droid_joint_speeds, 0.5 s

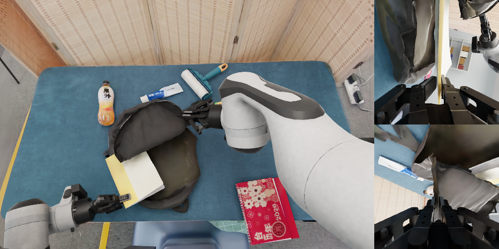R joints -11 9 28 -133 90 142 6, 537 9 204, 29 77 -57, -93 37 3, 5. L joints 30 22 13 -159 -67 95 35, 269 218 96, 32 -93 -16, 24 -8 97, 10. Camera 220 -11 863, 39 3 -92, 3 -100 -2

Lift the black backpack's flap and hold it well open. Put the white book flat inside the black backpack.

[0.00, 0.00, 0.00, 0.00, 0.00, 0.00, 0.00, 1.00, -0.14, 0.05, -0.21, 0.07, -0.31, 0.01, -0.10, 1.00]
